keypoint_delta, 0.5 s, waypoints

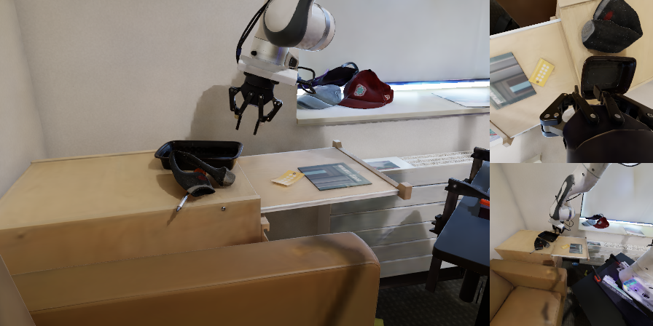R 2 249 915, -28 96 2, -96 -28 9, 44. Camera 341, 0 35 94, 100 1 0

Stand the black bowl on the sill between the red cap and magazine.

R480565497495498503504501504
